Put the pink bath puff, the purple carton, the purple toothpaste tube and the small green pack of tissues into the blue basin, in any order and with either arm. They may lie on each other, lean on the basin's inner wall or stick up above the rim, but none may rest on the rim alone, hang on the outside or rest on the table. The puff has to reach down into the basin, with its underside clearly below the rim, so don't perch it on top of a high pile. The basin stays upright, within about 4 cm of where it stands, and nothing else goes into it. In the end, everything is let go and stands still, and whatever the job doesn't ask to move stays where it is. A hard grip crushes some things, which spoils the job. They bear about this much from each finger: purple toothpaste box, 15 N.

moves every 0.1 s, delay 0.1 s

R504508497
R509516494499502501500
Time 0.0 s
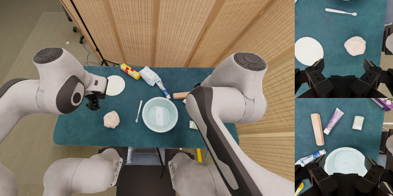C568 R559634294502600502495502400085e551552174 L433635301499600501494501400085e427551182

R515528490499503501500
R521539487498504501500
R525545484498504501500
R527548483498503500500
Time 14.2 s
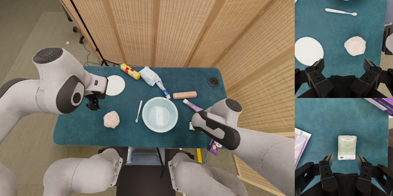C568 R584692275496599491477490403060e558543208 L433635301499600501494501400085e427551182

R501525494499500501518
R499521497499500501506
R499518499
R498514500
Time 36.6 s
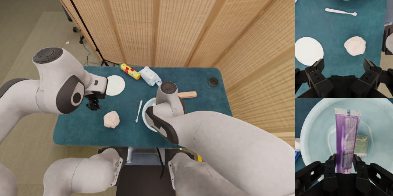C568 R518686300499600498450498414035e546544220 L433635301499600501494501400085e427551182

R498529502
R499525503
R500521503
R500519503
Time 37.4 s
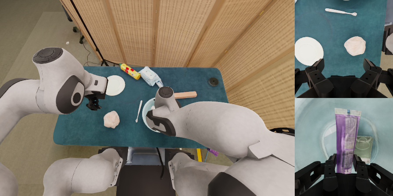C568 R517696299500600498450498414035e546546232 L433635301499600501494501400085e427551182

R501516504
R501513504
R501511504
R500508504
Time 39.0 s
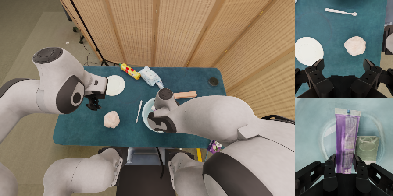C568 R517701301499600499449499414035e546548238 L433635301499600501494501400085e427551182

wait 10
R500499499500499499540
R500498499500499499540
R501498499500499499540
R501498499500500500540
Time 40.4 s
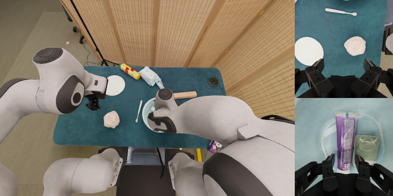C568 R517701301499600499449499414051e546548237 L433635301499600501494501400085e427551182

R502487500500500500527
R502476499500500500515
R504463499
R504453499501498501500
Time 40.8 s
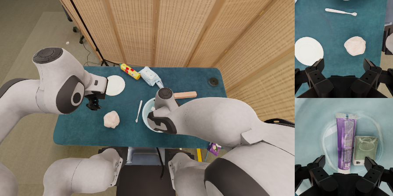C568 R518698301500600499449499414085e546547234 L433635301499600501494501400085e427551182

R511452498501494501500
R518454496501491501500
R530466493500488501500
R539477491500486502500
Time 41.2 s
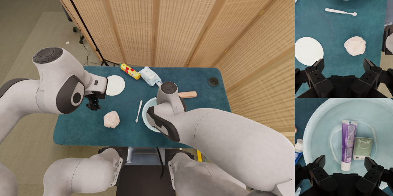C568 R521684302501600499453500412085e547544220 L433635301499600501494501400085e427551182

R546489489499484502500
R548498488499484503500
R549503487499483503500
R548504487499483503500
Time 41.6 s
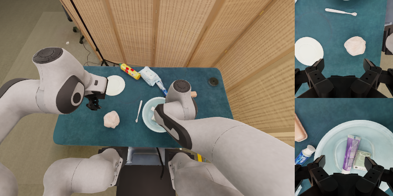C568 R534679300501600499467499406085e550543210 L433635301499600501494501400085e427551182

R548504486500482502500
R548503486500482502500
R548502485501482501500
R549502484501481500500
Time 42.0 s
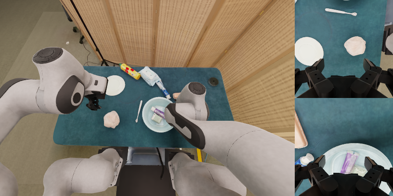C568 R547681296499600498483497402085e552543207 L433635301499600501494501400085e427551182

R549501483501481500500
R549501481501481500500
R548501480501481501500
R547501478501481501500
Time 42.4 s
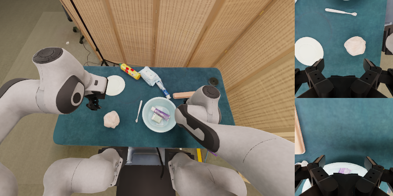C568 R561681292499600497500497400085e554543203 L433635301499600501494501400085e427551182

R546501477501481501500
R545501476501481501500
R544501474501481501500
R544501473501481501500
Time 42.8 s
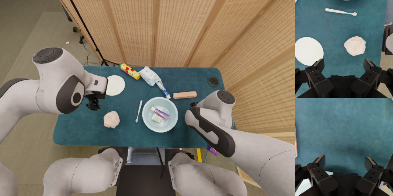C568 R574682286498600497518497402085e556544199 L433635301499600501494501400085e427551182

R543501472501481501500
R542501471501481501500
R541501470501481501500
R540501470501481501500
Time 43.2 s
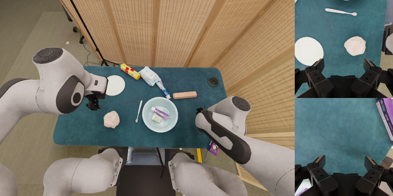C568 R587682278498600496536497407085e557545195 L433635301499600501494501400085e427551182

R539501469501481501500
R538500468501481501500
R537500466501482501500
R537500466501482501500
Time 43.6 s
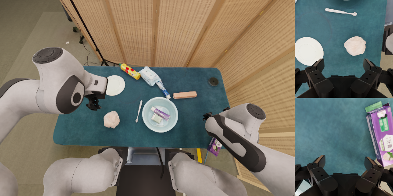C568 R598683269497600496552498415085e557545192 L433635301499600501494501400085e427551182

R536501465501482501500
R535501465501482501500
R535504465501482501500
R534506466501483501500
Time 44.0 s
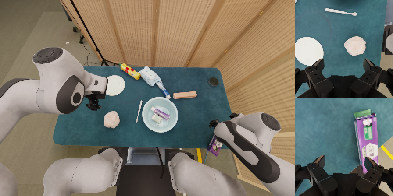C568 R608684259497600495566499425085e557546189 L433635301499600501494501400085e427551182

R527504475501487500500e503502495
R524509480501490500500e508499504
R521513484501491499500
R519515487501491499500
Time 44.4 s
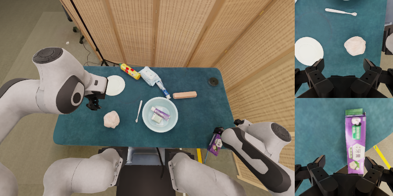C568 R614686251496600496574500433085e558547186 L433635301499600501494501400085e427551182

R518516490500492499500
R514519493499494499500
R512520495498495499500
R511519497498496498500
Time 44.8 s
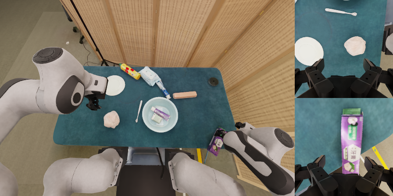C568 R616688248495600498577502437085e560547187 L433635301499600501494501400085e427551182

R511519497498497498500
R511518497499497498500
R510517496
R509516496
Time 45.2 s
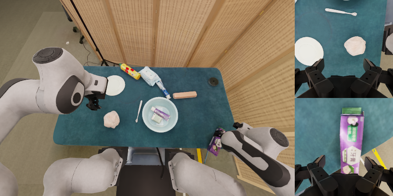C568 R617692248496600497578501438085e563546192 L433635301499600501494501400085e427551182

R508512497
R508510498
R507508498
R508507499
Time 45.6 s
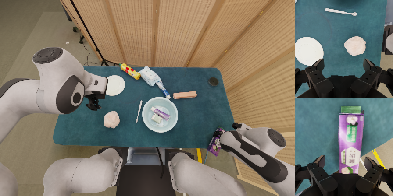C568 R617694248496600496579500438085e564545196 L433635301499600501494501400085e427551182

R508506499
R508506499
R507506498
R505505497
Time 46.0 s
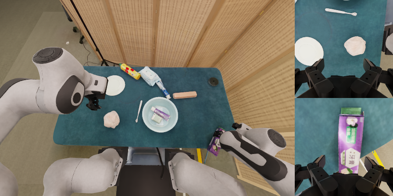C568 R618694248497600497579501439085e565545197 L433635301499600501494501400085e427551182

R505503498
R504500499
R502498501
R500498502
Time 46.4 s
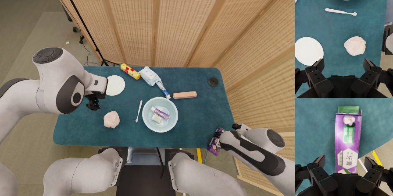C568 R619696247497600496579500439085e566545200 L433635301499600501494501400085e427551182

R498498502
R497498502
R497498501
R498498501
R498498501
R498498501
R498498501
R498498501
R498498501
R498498501
R498498500
R498499500
R498499500
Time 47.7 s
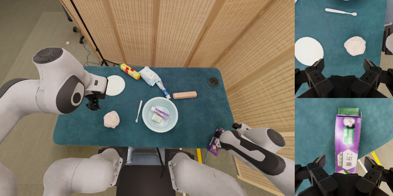C568 R620695247497600496580500440085e566545200 L433635301499600501494501400085e427551182

hold
hold
hold
R499501499
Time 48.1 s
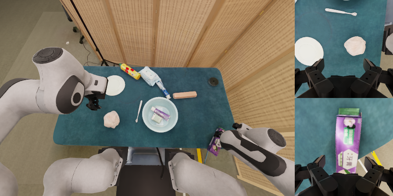C568 R619695248497600496580500440085e566545200 L433635301499600501494501400085e427551182

R499501499
R499508498
R500515498
R501521498
R504524498
R507525495497498498500
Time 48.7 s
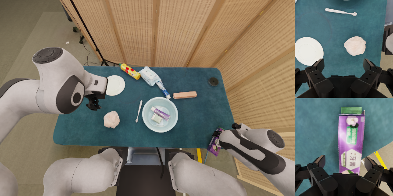C568 R617696248495600499578503437085e567545201 L433635301499600501494501400085e427551182

R510522493496497498500
R511520492496497497500
R513518493496497497500
R514517493497497496500
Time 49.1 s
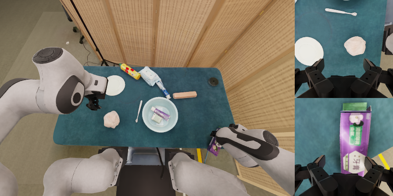C568 R616701249493600499577505437085e570545209 L433635301499600501494501400085e427551182

R514516493496497496500
R513516492496496495500
R513513492495496495500
R512510492495496495500
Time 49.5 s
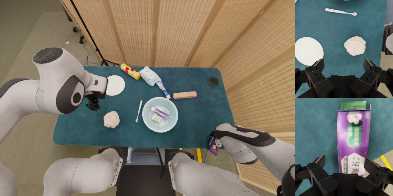C568 R617704249493600501577506436085e571545216 L433635301499600501494501400085e427551182

R512508493495496496500
R511506494495496496500
R511506494495496496500
R511506494495496496500
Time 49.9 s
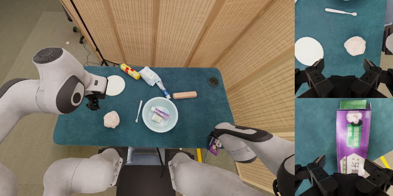C568 R617704248494600500577505437085e571545219 L433635301499600501494501400085e427551182

R511506494495497496500
R511505494496497497500
R509503495497498498500
R506501496
